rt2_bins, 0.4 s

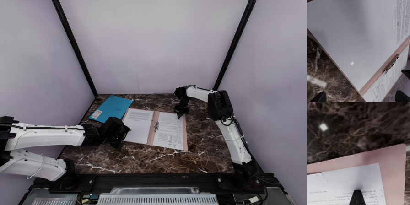R 422 -187 15, -11 13 -99, -46 -88 -7, 0. L 217 171 79, 51 -35 -78, 67 -41 62, 83. Camera -165 3 675, 76 0 -65, 0 -100 -1

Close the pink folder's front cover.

0 128 128 128 128 127 128 255 131 127 121 129 128 128 34
